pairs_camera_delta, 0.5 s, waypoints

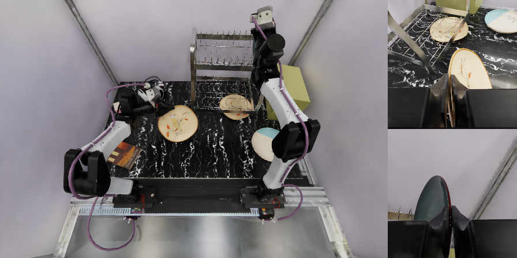R 296 -415 636, 19 -98 11, 83 10 -55, 5. L -103 -105 762, 92 -27 28, 37 83 -41, 5. Camera 853, -1 -51 -86

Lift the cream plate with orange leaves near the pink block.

R: position x=+0 y=+17 z=-2 rotation rx=+1.9 ry=-0.6 rz=+0.9 grip=-5 | L: position x=+76 y=-40 z=-63 rotation rx=+5.1 ry=+16.3 rz=+8.9 grip=-5
